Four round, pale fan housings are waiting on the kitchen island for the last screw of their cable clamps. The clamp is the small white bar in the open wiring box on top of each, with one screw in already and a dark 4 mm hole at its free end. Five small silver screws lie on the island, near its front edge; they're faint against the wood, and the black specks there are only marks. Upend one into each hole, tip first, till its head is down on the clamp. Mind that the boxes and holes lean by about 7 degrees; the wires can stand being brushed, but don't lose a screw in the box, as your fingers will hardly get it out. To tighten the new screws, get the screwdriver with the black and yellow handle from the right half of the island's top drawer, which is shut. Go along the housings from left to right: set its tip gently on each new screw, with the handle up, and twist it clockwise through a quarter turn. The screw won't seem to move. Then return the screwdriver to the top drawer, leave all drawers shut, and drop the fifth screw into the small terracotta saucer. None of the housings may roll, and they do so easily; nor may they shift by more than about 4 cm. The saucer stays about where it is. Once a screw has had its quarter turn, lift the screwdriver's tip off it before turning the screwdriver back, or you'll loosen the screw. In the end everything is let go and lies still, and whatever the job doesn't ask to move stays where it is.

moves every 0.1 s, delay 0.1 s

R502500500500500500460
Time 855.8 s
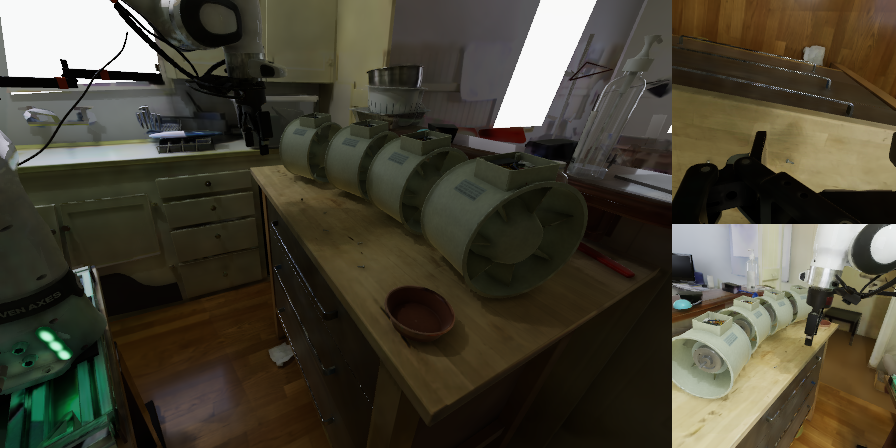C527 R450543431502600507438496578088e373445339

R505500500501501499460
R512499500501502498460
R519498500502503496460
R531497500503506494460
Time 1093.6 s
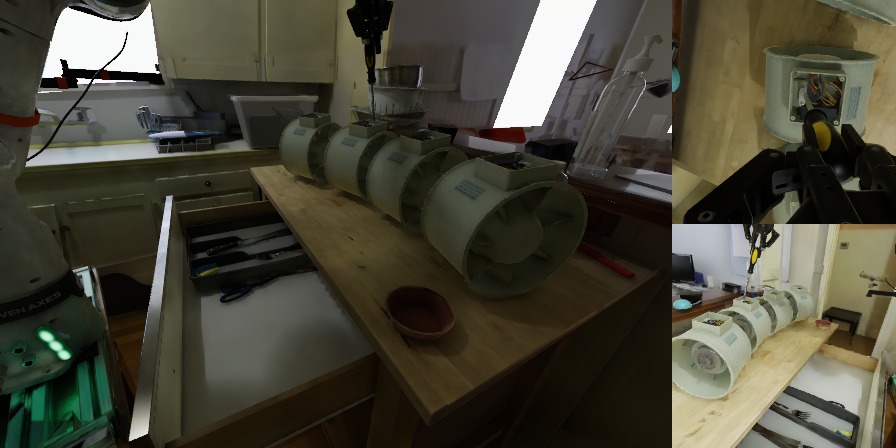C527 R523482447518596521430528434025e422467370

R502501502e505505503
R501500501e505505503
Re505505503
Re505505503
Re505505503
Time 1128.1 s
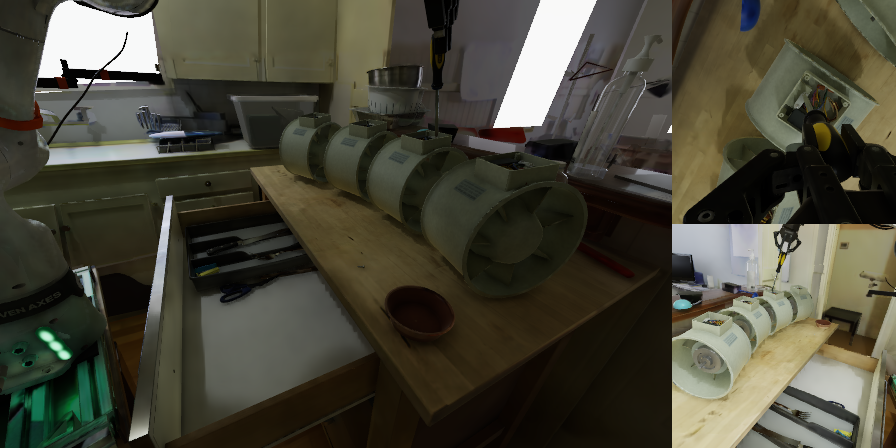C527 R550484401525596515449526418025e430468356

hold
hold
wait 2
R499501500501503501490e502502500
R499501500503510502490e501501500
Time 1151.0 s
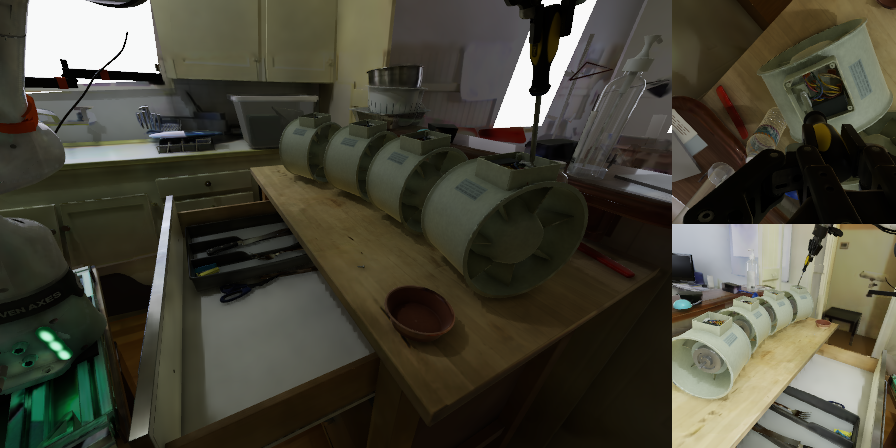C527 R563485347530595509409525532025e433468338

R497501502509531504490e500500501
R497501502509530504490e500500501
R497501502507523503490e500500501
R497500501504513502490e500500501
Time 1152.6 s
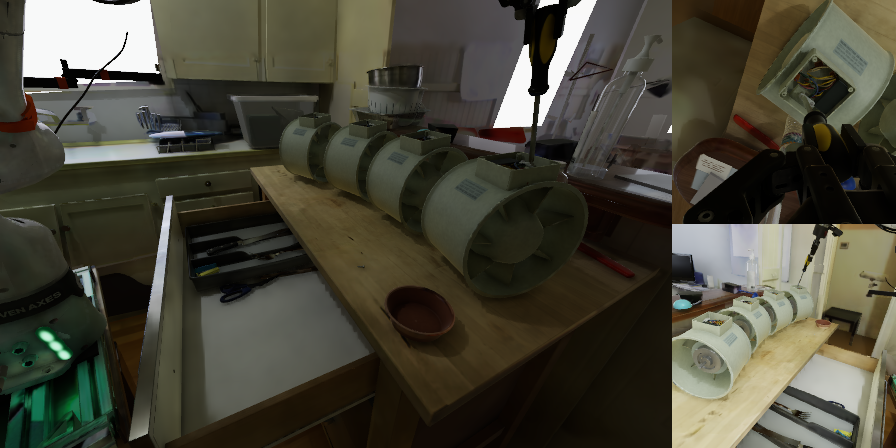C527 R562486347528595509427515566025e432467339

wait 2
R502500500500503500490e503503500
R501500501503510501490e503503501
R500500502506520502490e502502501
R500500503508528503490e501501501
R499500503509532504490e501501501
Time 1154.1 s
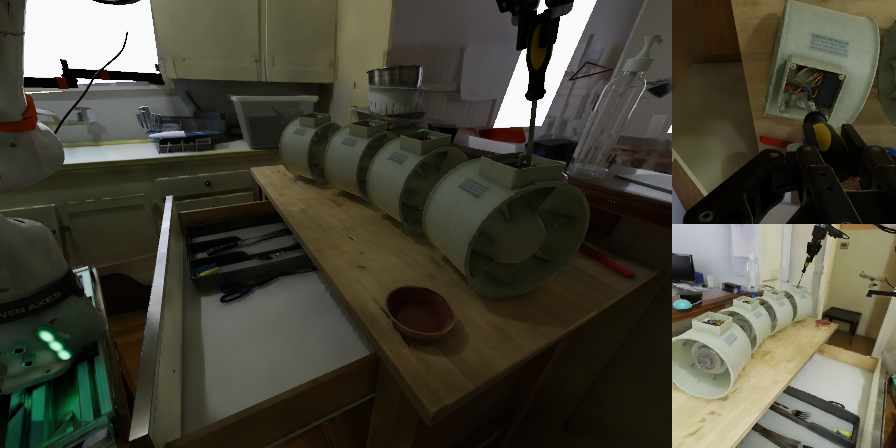C527 R561487349527596510461501592025e432467339

R501496499
R501497499
R501499499
hold
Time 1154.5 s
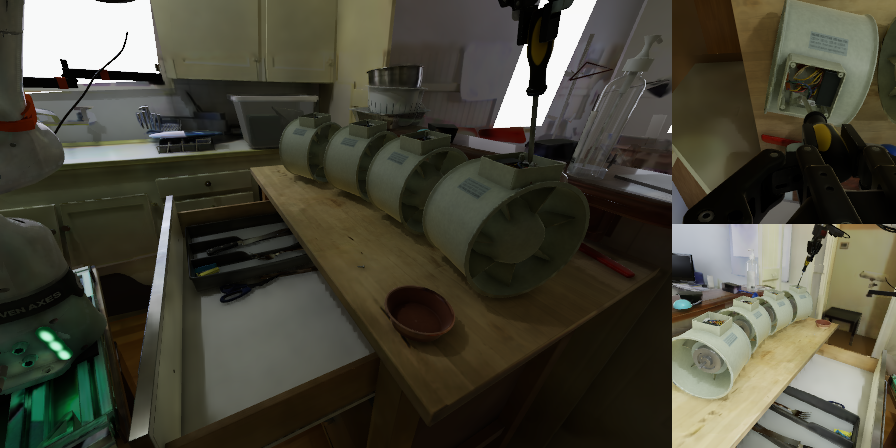C527 R561486349527596510462501592025e431466339

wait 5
R502499500e502501500
R504497500500500498490e500500500
R504496500e500500500
R503496500e500500500
R501498500
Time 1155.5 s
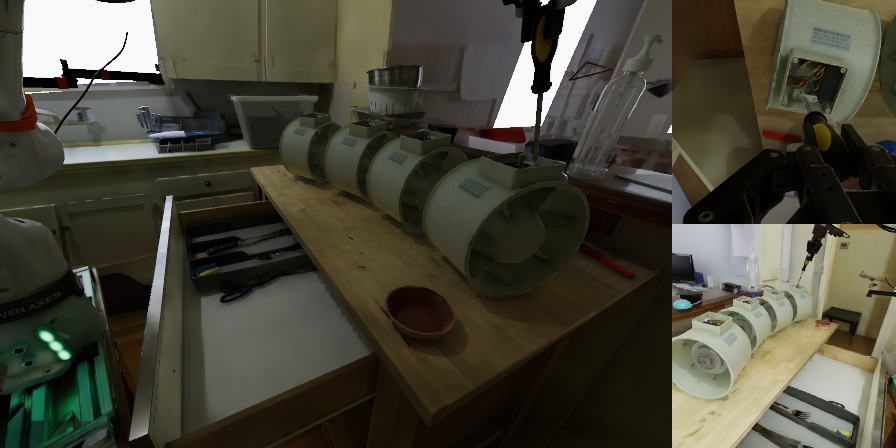C527 R562485349529595510462502593025e431466339

R501498500
R501498501
R501498501
hold
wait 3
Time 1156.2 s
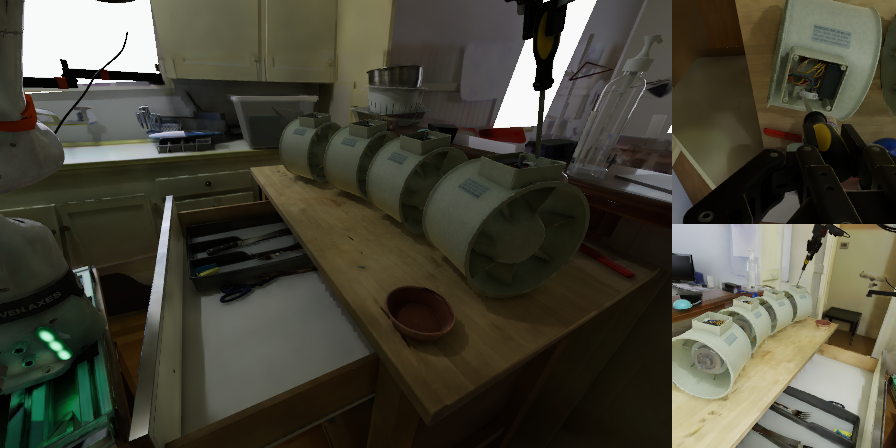C527 R562484349530595510462502593025e431466339

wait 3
R501503500e500500500
R501506500e502502500
R502508500e502502500
R501506500e502502500
R501504500
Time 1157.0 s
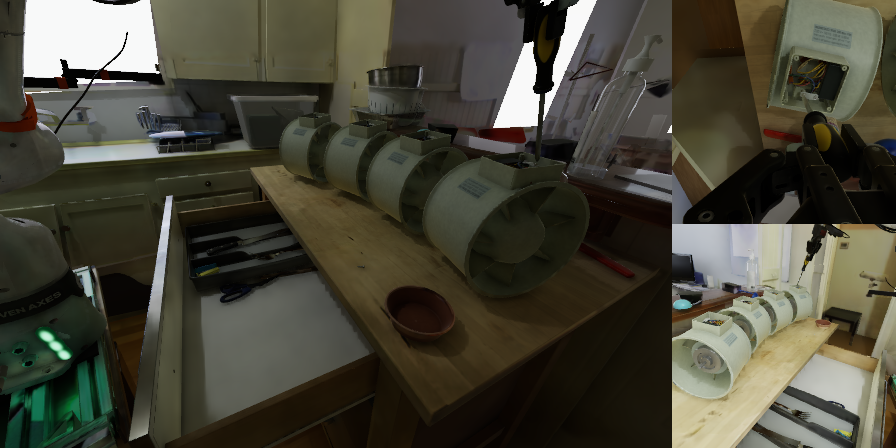C527 R562485349529595510462502593025e432467339

R500502500
hold
hold
hold
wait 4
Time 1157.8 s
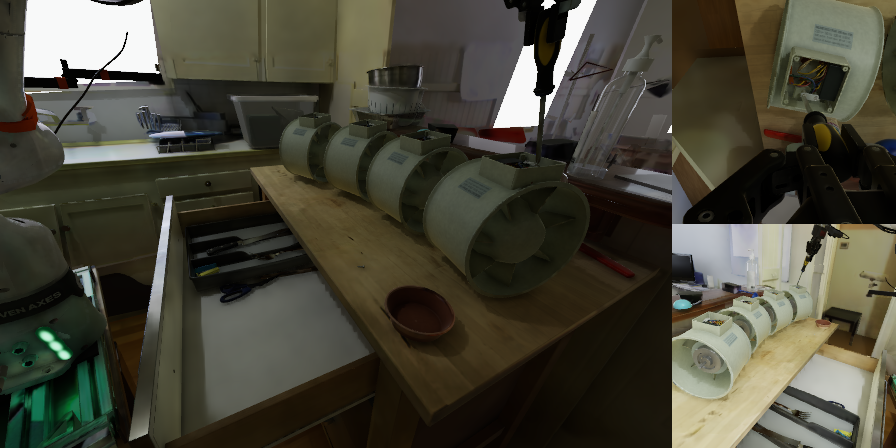C527 R563486349530595510462502593025e432467339

R498501500
R497501500
R498501500
R498501500e501501500
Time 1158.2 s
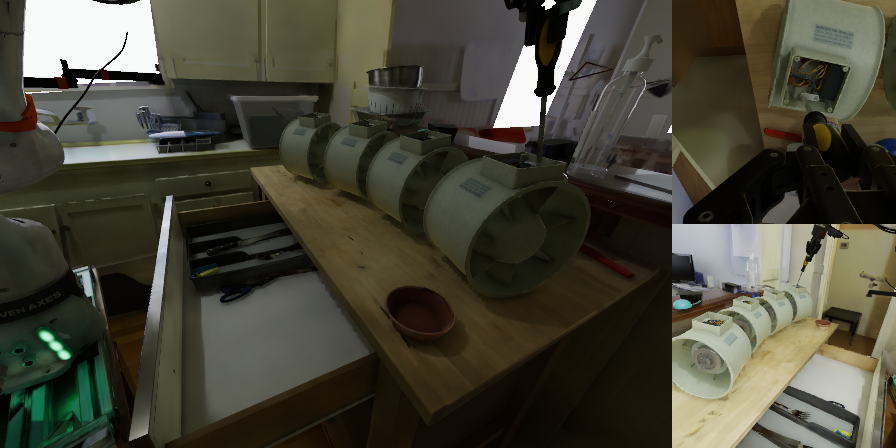C527 R563486349530595510462502593025e432467339

R498501500
hold
hold
hold
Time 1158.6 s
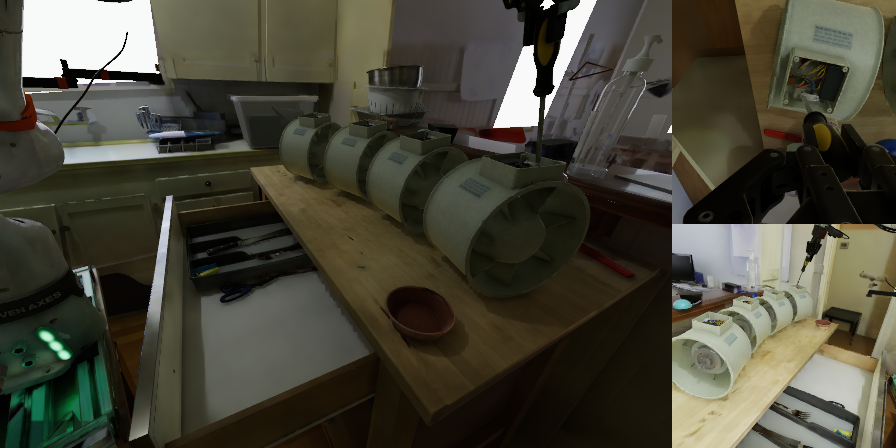C527 R563486349530595510462502593025e431466339

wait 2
R500501500501503501490e504503500
R500500501503510502490e503503500
R500500503506520503490e502502501
R500500504509529503490e502501501
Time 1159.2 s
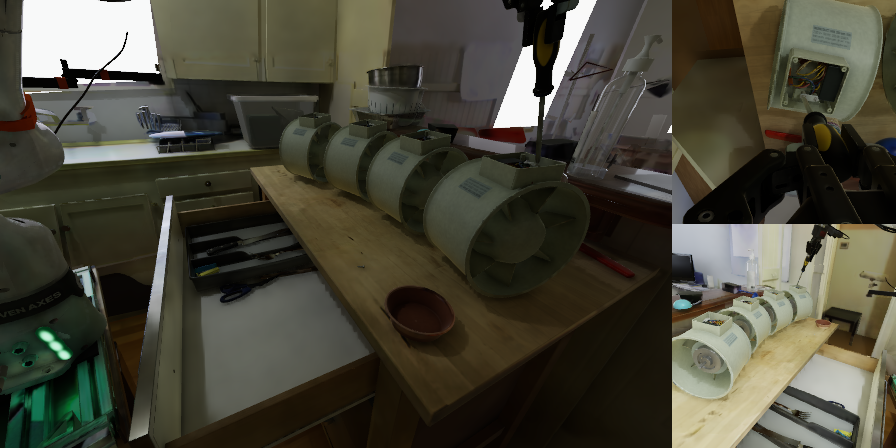C527 R562486349530595510466501594025e431466339

R500500504511533504490e501501501
R500500504510532504490e500500501
R500500503508525503490e500500501
R500500502505516502490e500500501
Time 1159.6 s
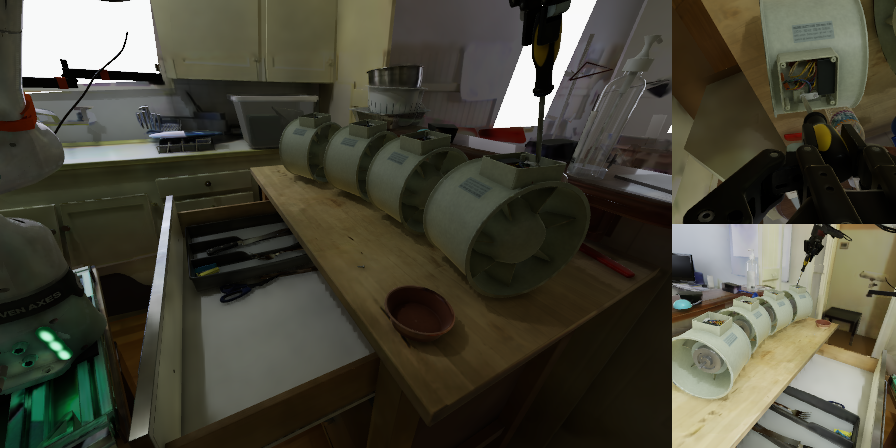C527 R562486350529595511494491599025e431466339

R500500501503510501490
R500500501501506501490
R500500501501504500490
R500500501501503500490
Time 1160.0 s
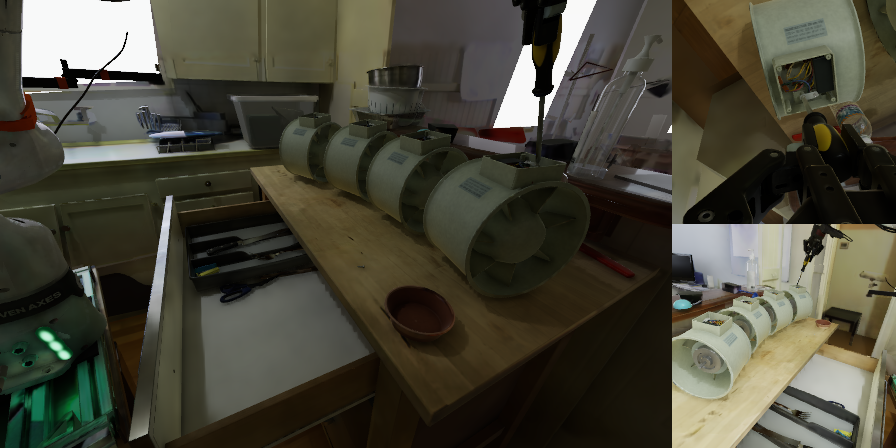C527 R562486350529595511503488599025e431466339

R500500500501503500490
hold
hold
hold
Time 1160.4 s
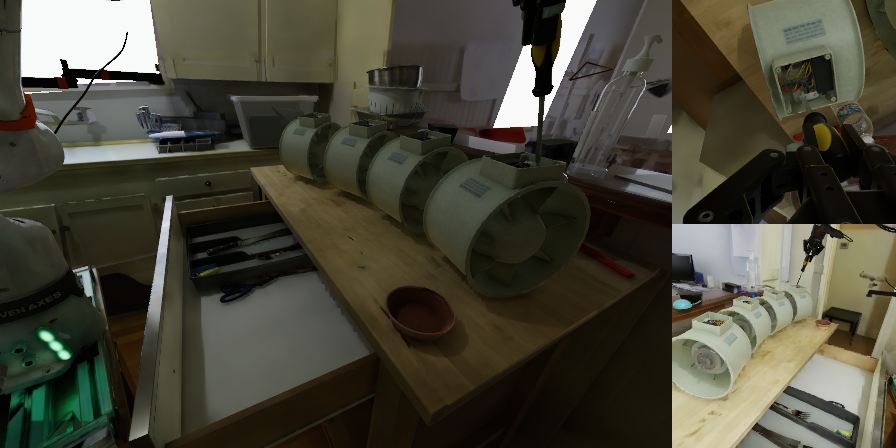C527 R562486350529595511505487599025e431466339

hold
hold
R501499500
hold
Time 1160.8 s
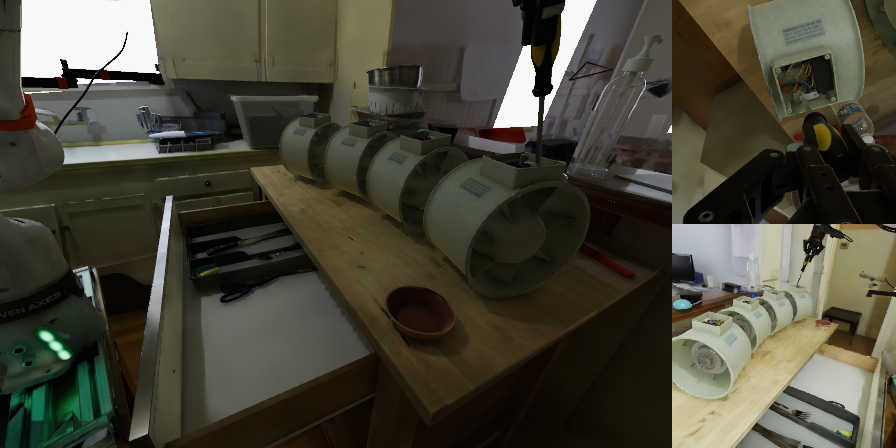C527 R562486350530595511506487599025e431466339

R500495500
R500493500
R497487500
R493481499
R484474499499499500490
R475470499498497501490
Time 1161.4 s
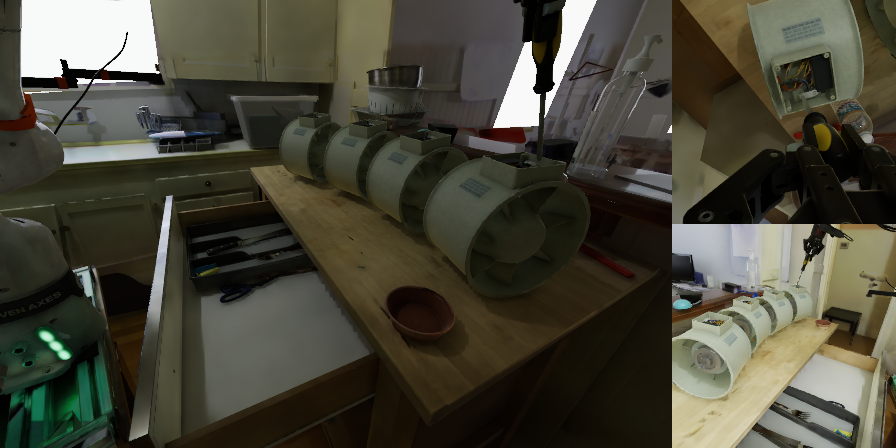C527 R562485350530595511506487599025e430465340

R464468499497494501490
R456470499495491502490
R458478498495490502490
R453483497493488504490
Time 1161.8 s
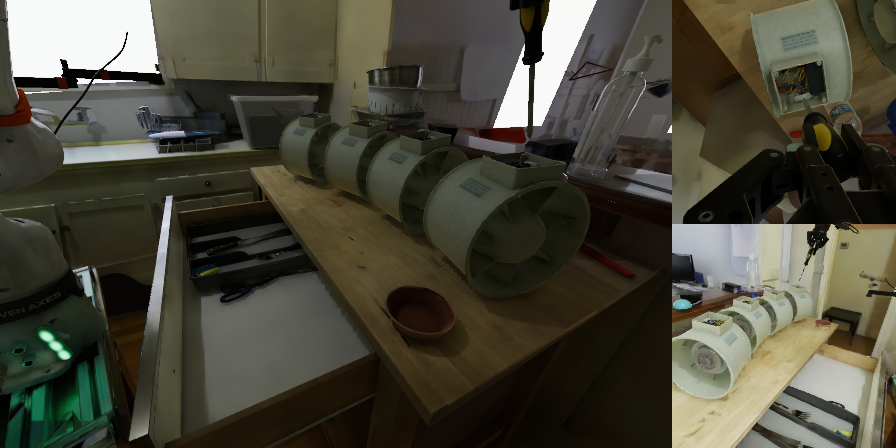C527 R554476351530595511502488599025e425461340

R450488497492485504490
R452491497491485504490
R449493497490482505490
R446495498488480505490
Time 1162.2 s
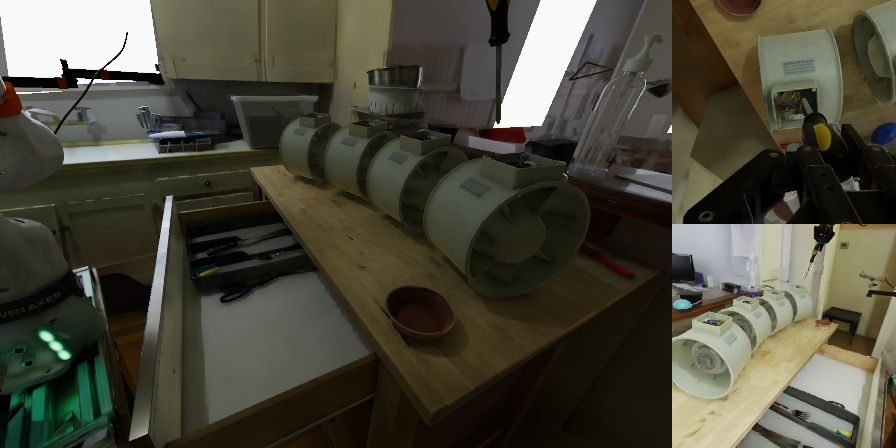C527 R543472351526596509490493599025e415455340

R453496498490482504490
R452500499489481504490
R450504499488478504490
R449510499486476505490
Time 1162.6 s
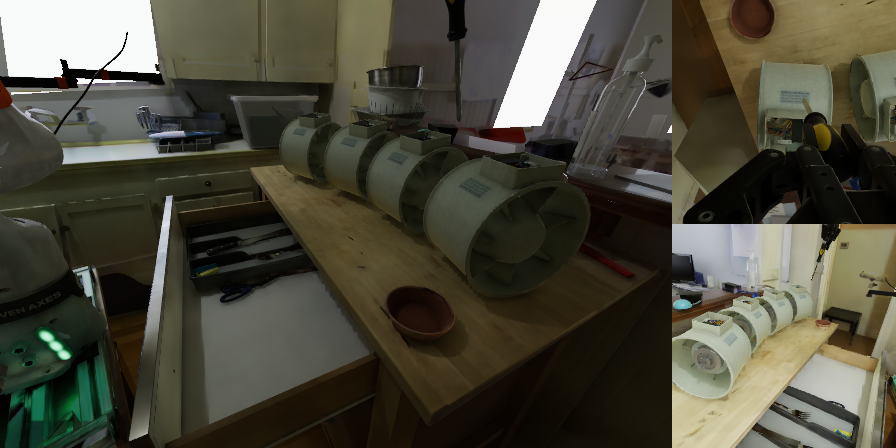C527 R530471351522597506473500596025e405450340

R448513500485475505490
R451518500485474505490
R454522500486474504490
R459527499486474504490
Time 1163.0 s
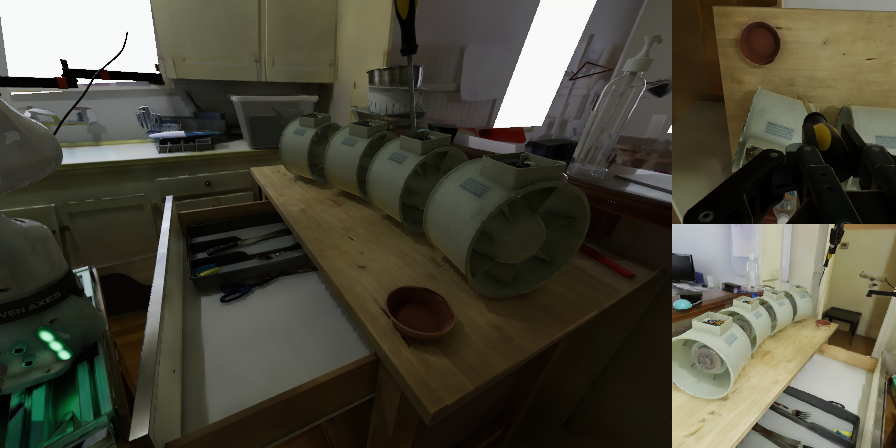C527 R517476351516599499452508587025e393447340

R465530498486474503490
R470534499486474502490
R474537499487473501490
R483525499490480500490
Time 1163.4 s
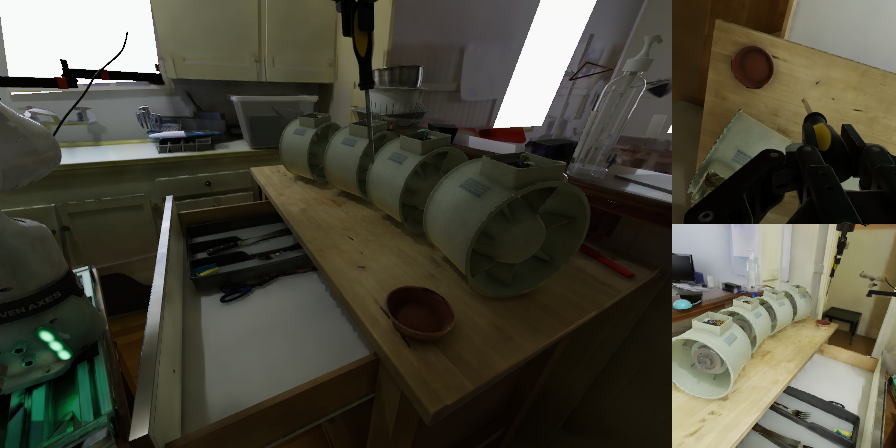C527 R506487352511599492432513572025e383445340

R484525499490481500490
R486527498490480500490
R490520499491482499490
R490525499491482500490
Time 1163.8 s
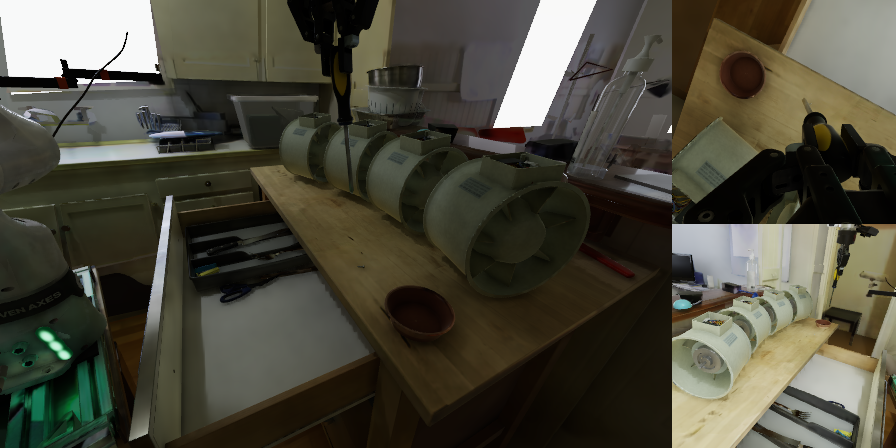C527 R501498352510599487420515558025e376445340

R490528499490480500490
R492523499491482499490
R492526499491482499490
R491528499491481500490
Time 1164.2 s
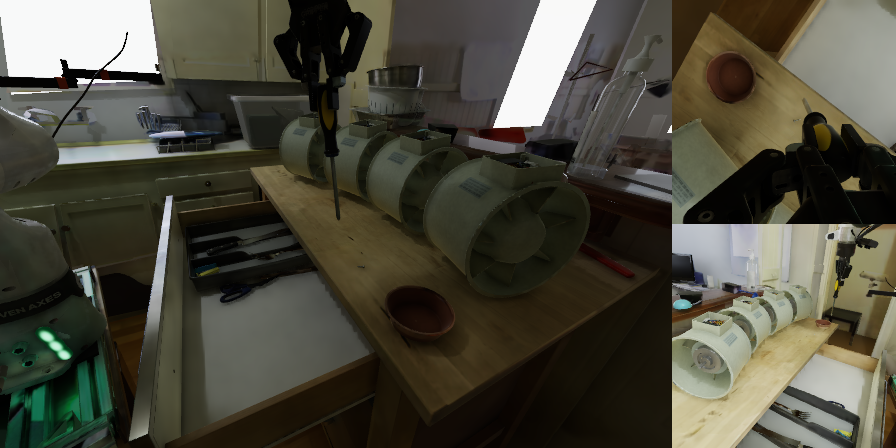C527 R497509351510598483412516544025e372445340

R493524499491482500490
R493527499491481500490
R493529499491480500490
R494527499491481500490
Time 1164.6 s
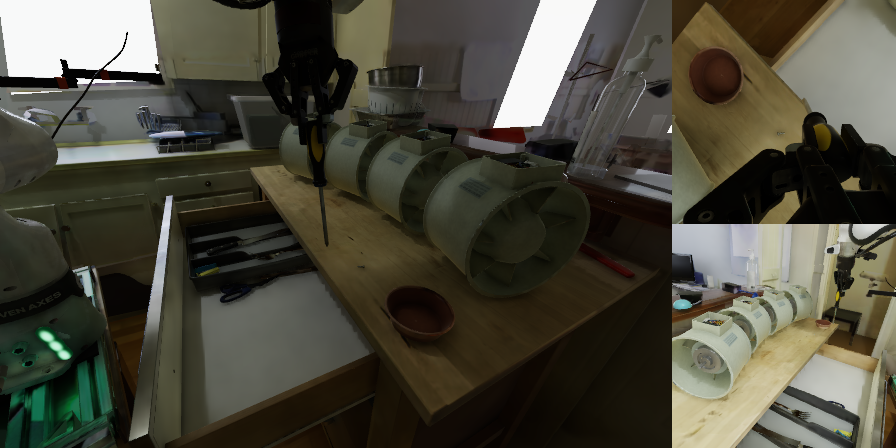C527 R493520351510597479406516529025e370445339

R493528499491481500490
R493530499491481500490
R493529499491481500490
R492531498491480500490
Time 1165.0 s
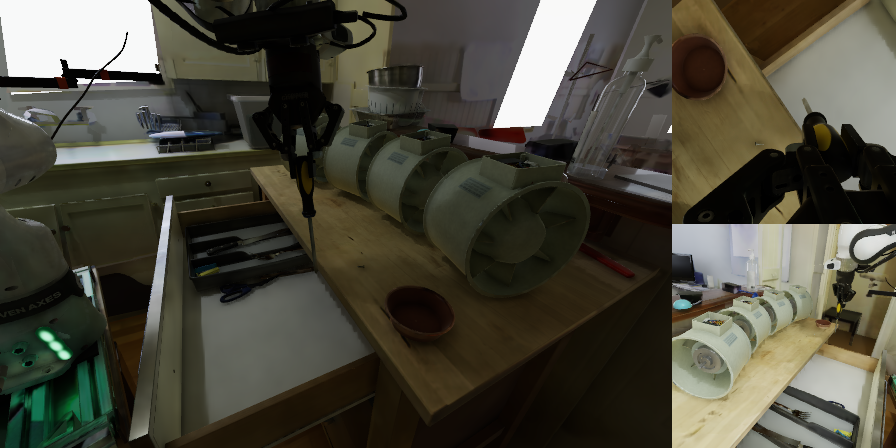C527 R489533351510596474402514513025e368445339

R492531498491479501490
R492532498492479501490
R491532498492479501490
R490531498491479501490
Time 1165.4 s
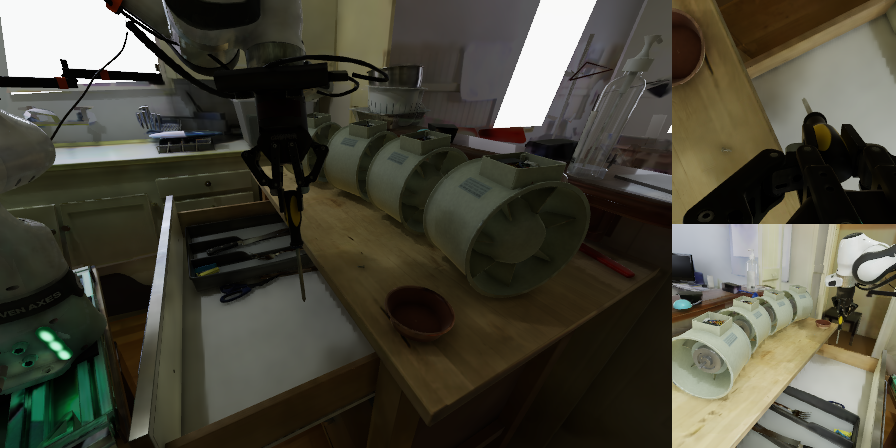C527 R484547350512595470401511495025e367445339

R489531498491479501490
R495517499493484500490
R495517499494484500490
R495519498493483500490
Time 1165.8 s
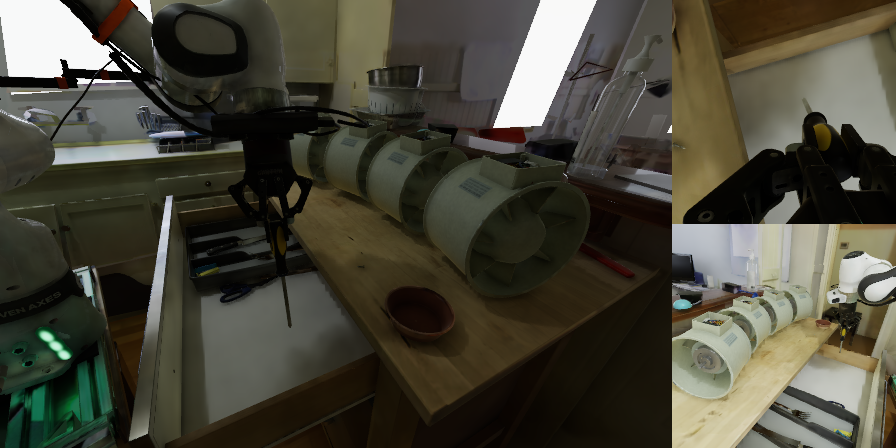C527 R478559348513593466402506479025e367445339

R493523498493482500490
R491528498493482501490
R491531499493483501490
R497524500494486500490
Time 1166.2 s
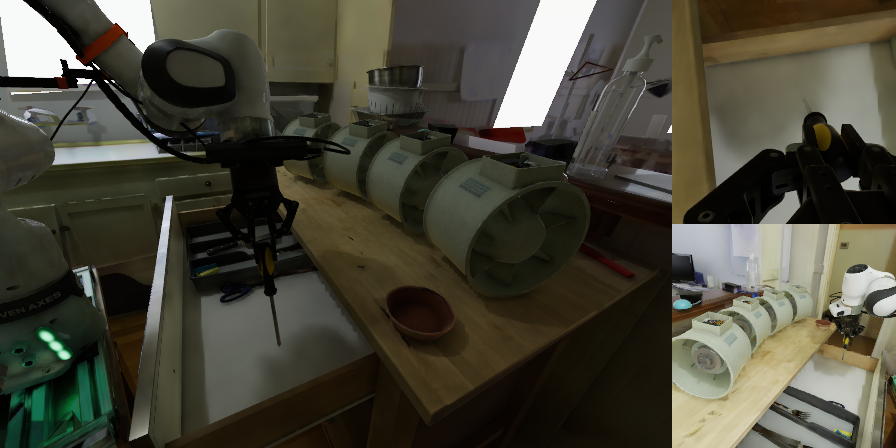C527 R473569347516592464406503466025e368445339

R502526502495489500490
R507528502496492499490
R509530506497495499490
R510531510498497499490
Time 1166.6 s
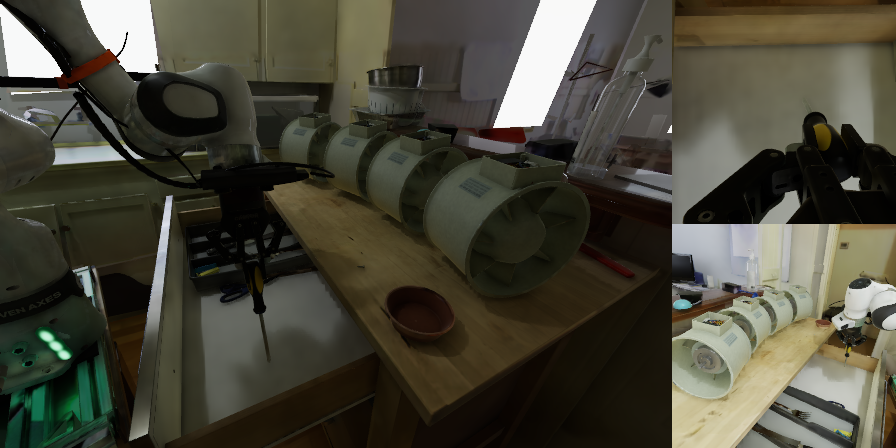C527 R468579347518591462410499457025e371445340

R509529518499498498490
R508527524499498498490
R506525528499498498490
R505523531
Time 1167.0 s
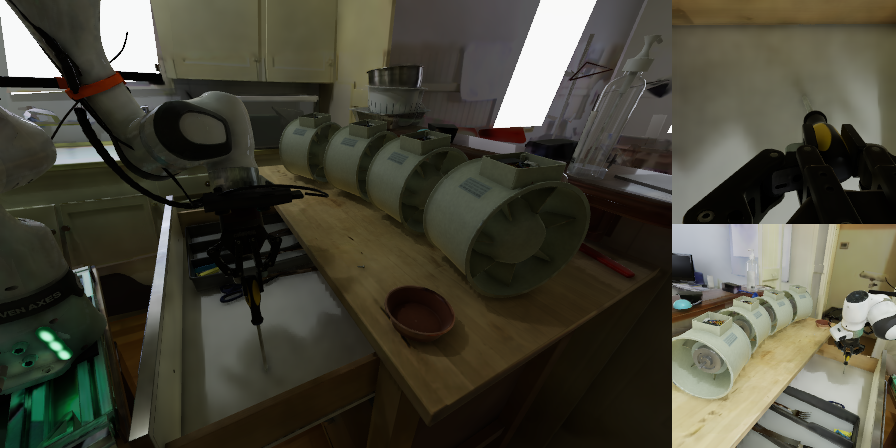C527 R465588351518590461410499456025e380445342

R503527532
R502531534
R502534534
R502536534
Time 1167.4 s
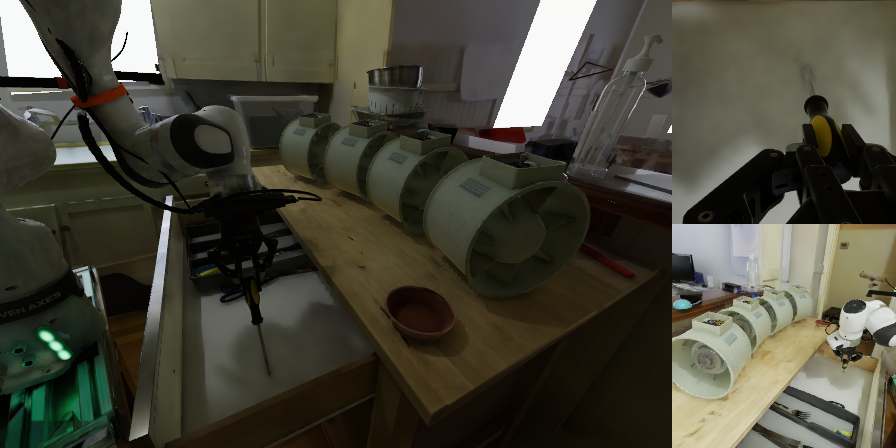C527 R462594357520590460410500456025e386446345

R504538533
R504540533
R505542531
R506543530
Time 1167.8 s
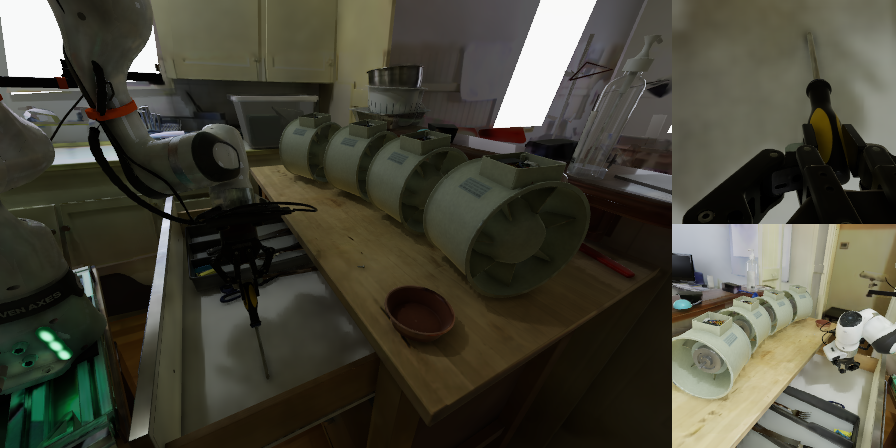C527 R458603363520589459410500456025e396448348

R509534525
R511532523
R513529521
R513527520
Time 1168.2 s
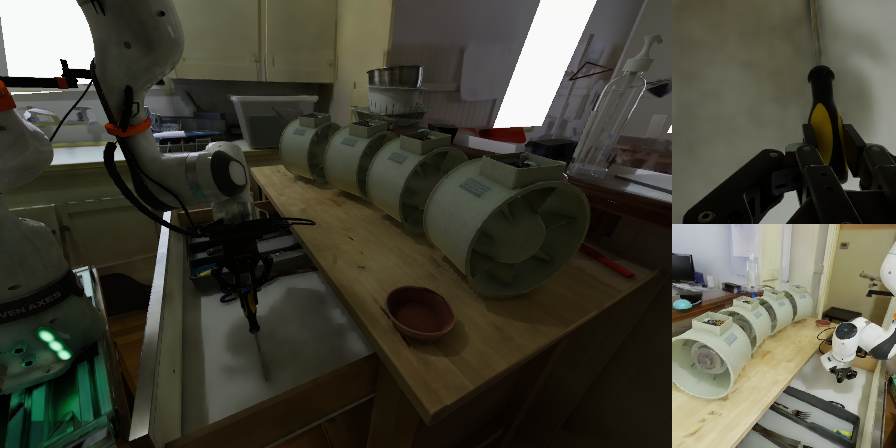C527 R456612366519589459410499456025e407452351

R514522519
R515520517
R515518516
R516516516502498498490
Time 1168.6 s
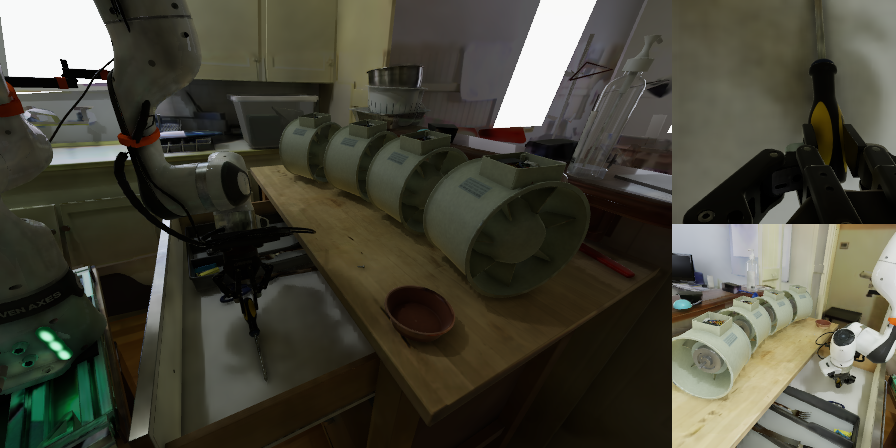C527 R455618368518590459410498456025e414455353

R516516516502498498490
R516514515502498498490
R516513515
R516513516
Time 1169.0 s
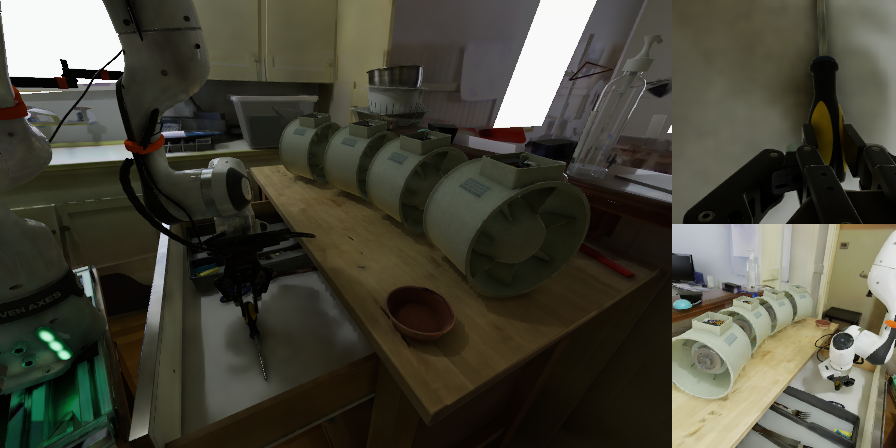C527 R455621368518590459410498456025e417457354

R516511515
R516509515
R516507515
R516506514502498499490
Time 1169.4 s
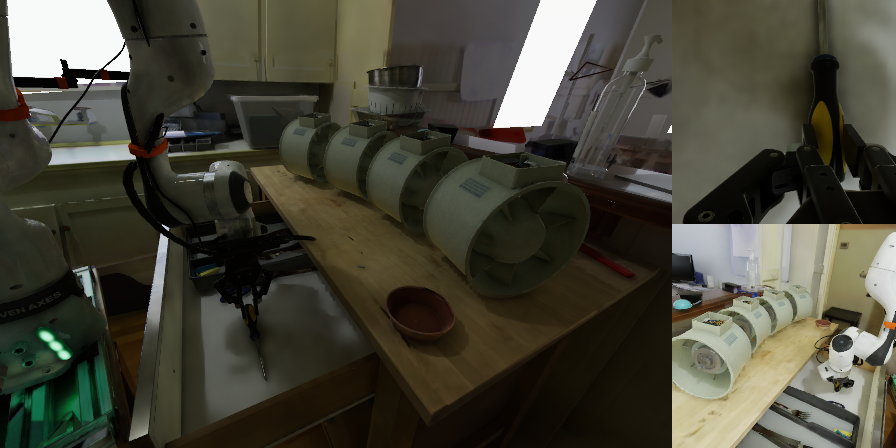C527 R455622369518590459410498456025e418458354

R516505514502498498490
R514505513
R510504509
R505502506
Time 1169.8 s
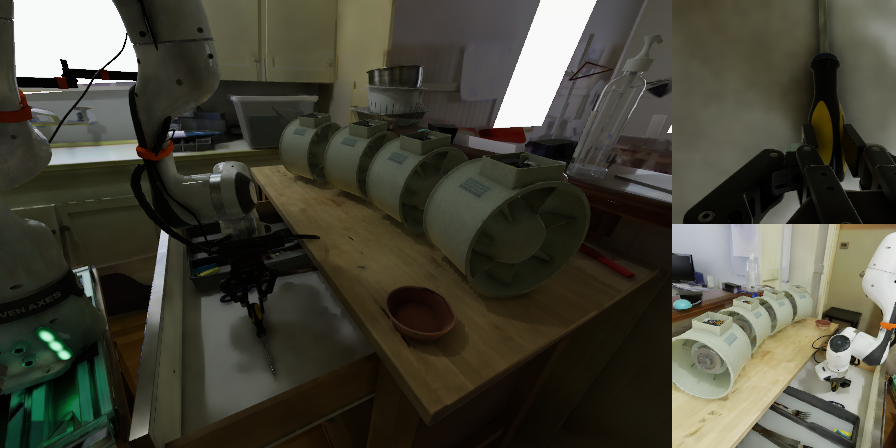C527 R458623371520590461411500455025e420460355

R500500500
R500500500
hold
hold
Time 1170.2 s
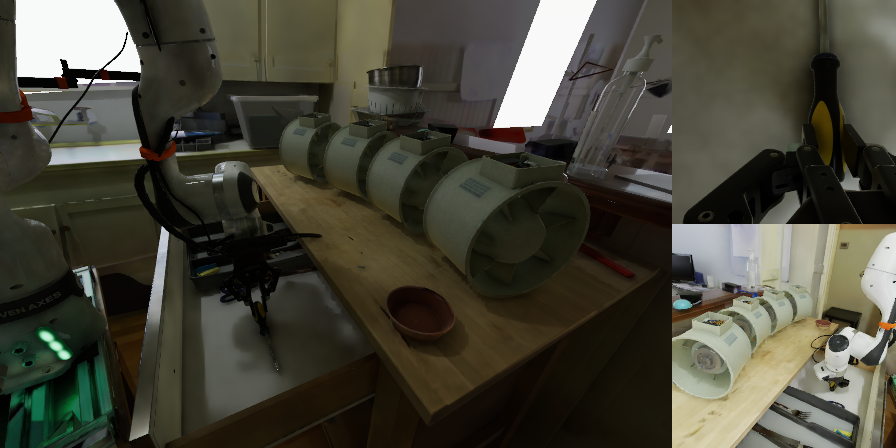C527 R459623372520590461411501455025e421460355

R499500499500500500517
R499500499500500500517
R499500499500500500517
R499499499500500500511
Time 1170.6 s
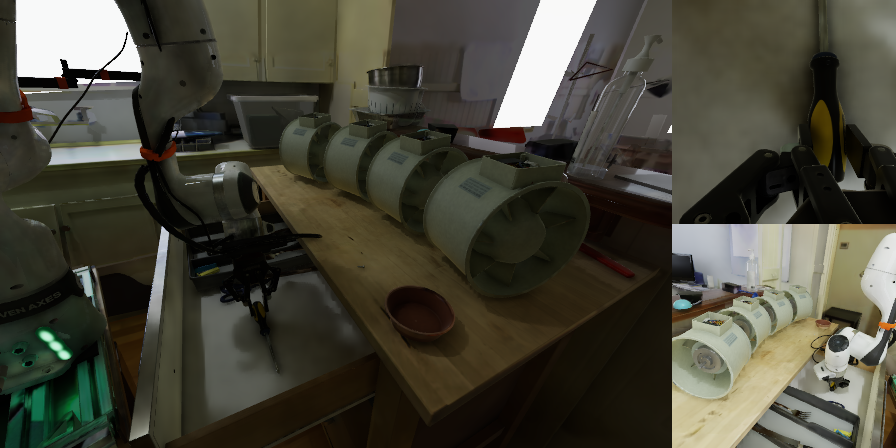C527 R459623372520590461411501455035e421460355

R501498499
R502497499
R502497499
R501497499
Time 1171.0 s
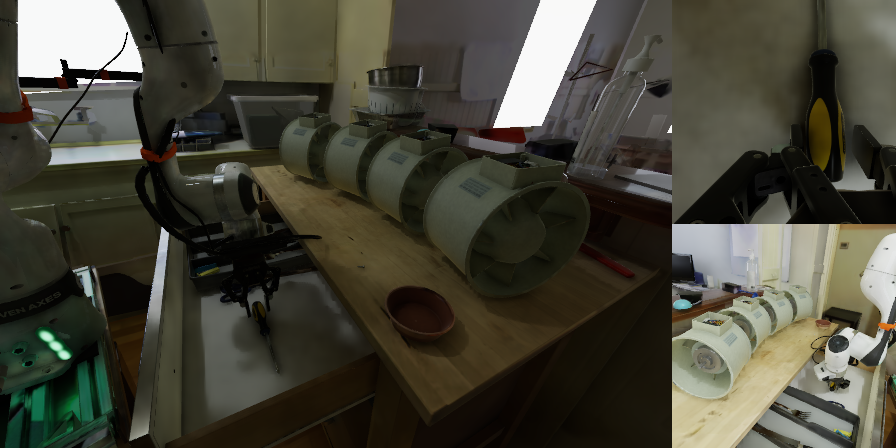C527 R459624372520590461411500455042e421460355

R501497498
R501497498
R500497499
R500497499
R500497499
R500498499
R499498499
R498499499
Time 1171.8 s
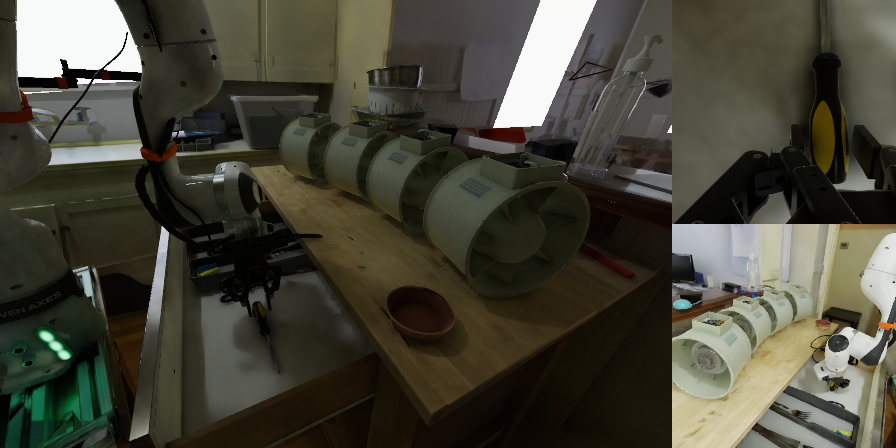C527 R460623372520590461411501455042e421460355

R497500499
R497500499
R498500499
hold
hold
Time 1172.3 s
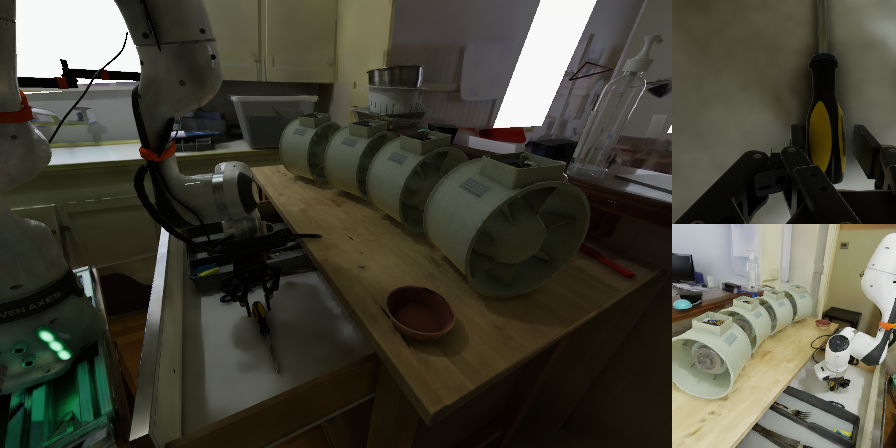C527 R459623372520590461411501455042e421460355

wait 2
R499495502
R498491504
R494481510499499500500
R490472515497498500500
R484461521493496498460
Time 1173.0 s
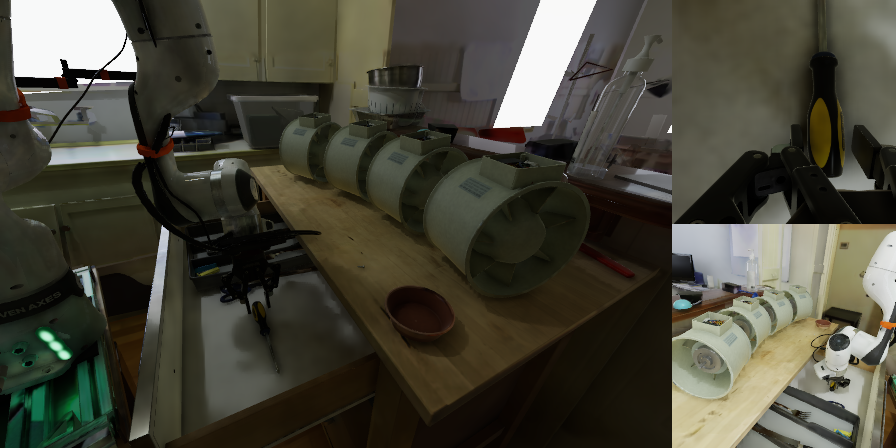C527 R458621374521590462411501455042e418458355

R480453522489493496460
R473449524485490493461
R467449525482487492470
R461449523480485491479
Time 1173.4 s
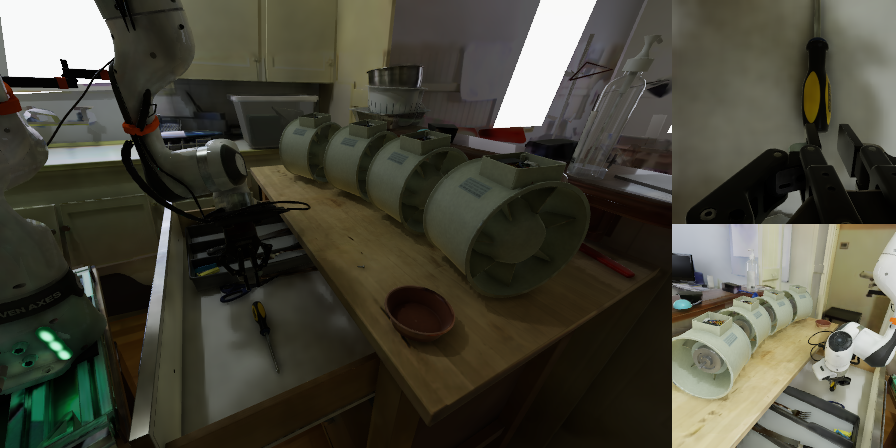C527 R453610382527586456414501449017e407453357

R458450521479485490488
R454452517479485490500
R452453515480485489500
R448455512482485489500
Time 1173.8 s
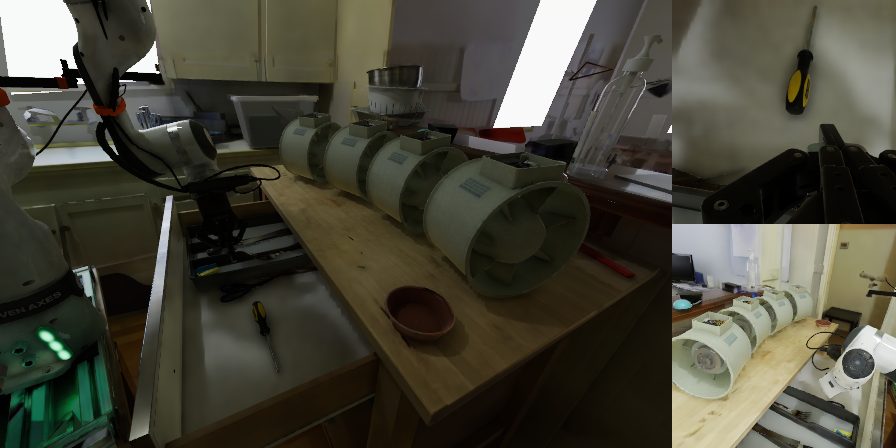C527 R440596389544572447423500436000e392449360

R445455510483485488500
R447461507486486489500
R450466505489488490500
R454471504491489491500
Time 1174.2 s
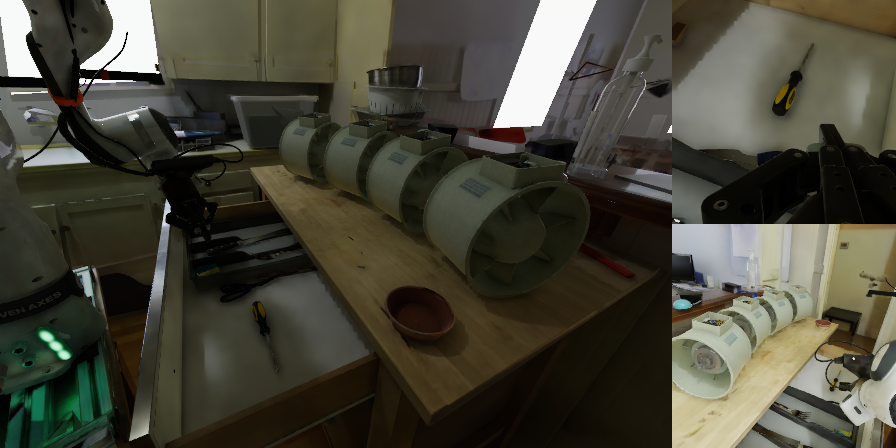C527 R425585393561558446435497424000e381448360

R455475502492489491500
R453478502493489492500
R453481502494489493500
R451485502495488493500
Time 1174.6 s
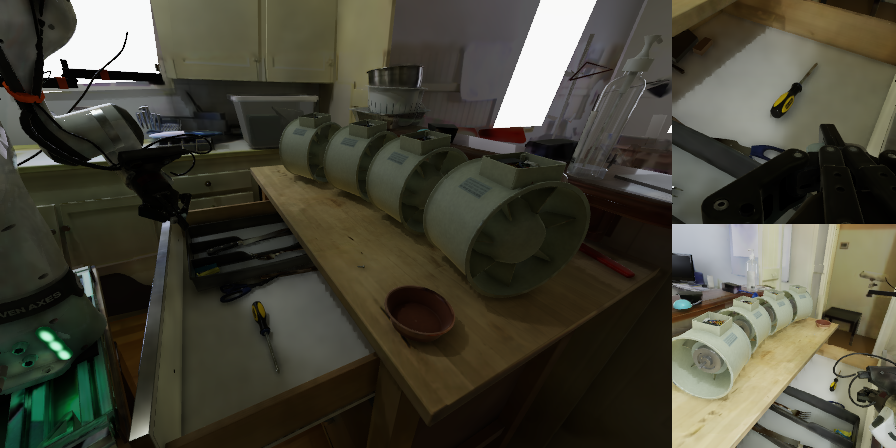C527 R412578395573548452446498416000e375447359

R449489503496486493500
R455493502496488495500
R453502503497487496500
R452509504497486497500
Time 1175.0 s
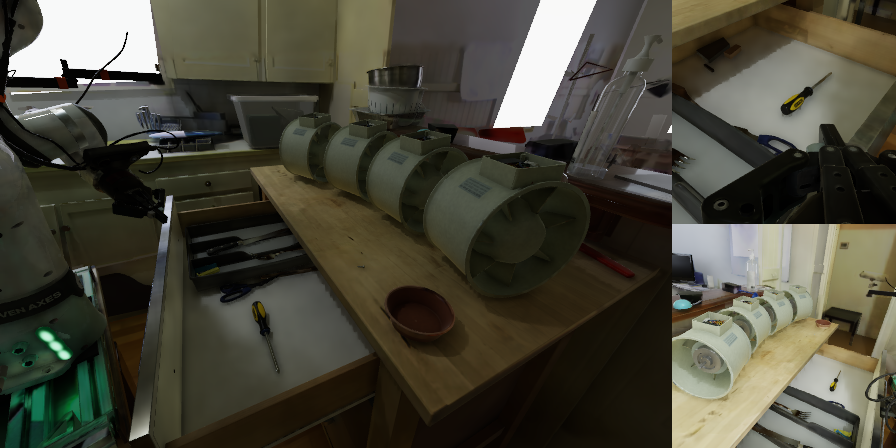C527 R400575396583542464460500408000e371448360

R460510504497489499500
R462519508497488500500
R464526512498486500500
R469525511498488500500
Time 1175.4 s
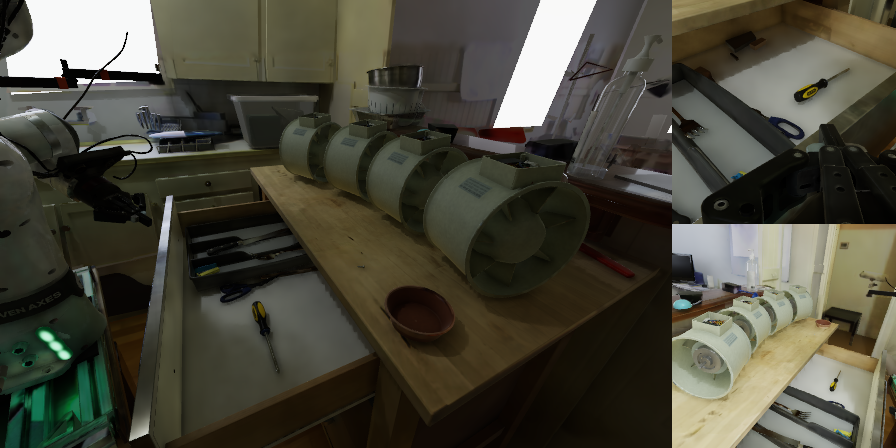C527 R390578398589540478475501403000e372450366

R472534510498490501500
R478537510497492501500
R482537510497493501500
R486529507497496500500
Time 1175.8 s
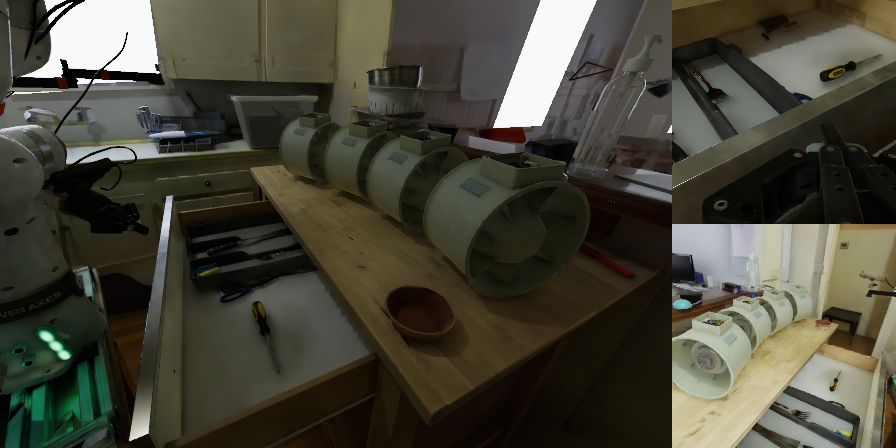C527 R385587401591541491489502401000e375455378

R488525506497498499500
R490521506498499499500
R491519506
R492517505498499499500
